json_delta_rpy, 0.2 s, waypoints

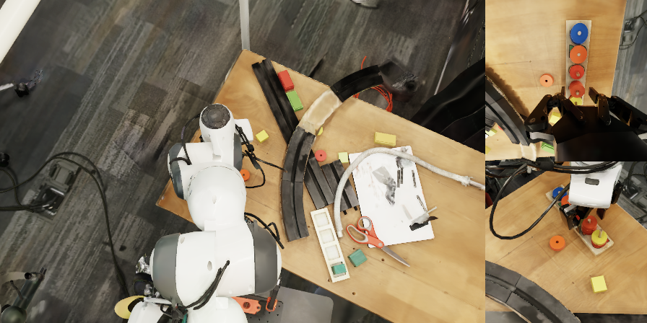R 533 163 45, 0 0 -100, 30 96 0, 57. Camera 164 -5 1408, 26 8 -96, 26 -96 0

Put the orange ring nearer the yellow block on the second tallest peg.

{"arm": {"position": {"x": -0.2, "y": 0.5, "z": 2.0}, "rotation": {"roll": 0.2, "pitch": 0.3, "yaw": 0.1}}}
